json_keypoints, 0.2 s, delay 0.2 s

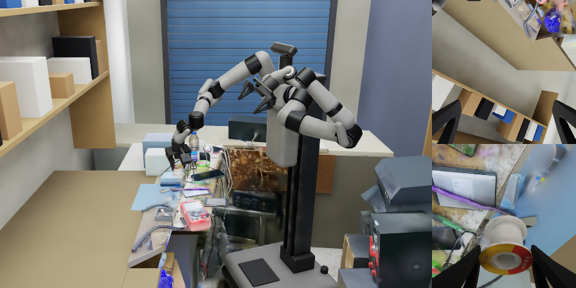R 494 -4 143, -1 -17 -99, 100 9 -3, 49. L 280 250 469, 78 -2 -63, -31 85 -42, 89. Camera 920 1636 866, -33 -88 -34, -94 35 0
{"right": {"points": [495.4, 16.4, 261.6, 459.5, -6.9, 144.3, 528.0, -0.8, 142.3]}, "left": {"points": [186.9, 252.7, 545.0, 262.9, 296.7, 446.7, 297.3, 203.6, 492.3]}}

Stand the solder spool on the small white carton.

{"right": {"points": [492.4, -48.6, 284.2, 468.2, -71.1, 166.0, 519.4, -66.4, 165.8]}}
